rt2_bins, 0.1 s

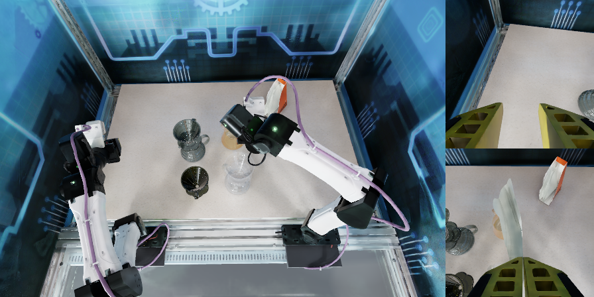R 276 -93 303, 71 -4 -70, -2 -100 4, 0. L 249 372 268, 81 15 -57, 17 -98 0, 35. Camera -157 -12 941, 49 2 -87, -1 -100 -2

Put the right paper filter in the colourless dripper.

0 119 132 132 130 132 133 255 128 128 128 128 128 128 156
